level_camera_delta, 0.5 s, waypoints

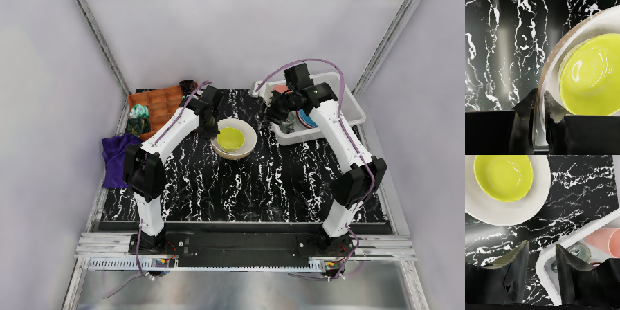R 119 696 575, -62 70 36, 22 -29 93, 31. L -90 816 564, 3 91 42, 100 -6 6, 5. Camera 975, -1 86 51, 100 1 0

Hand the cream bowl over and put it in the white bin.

R438504430487457507501 L523471505509497493495
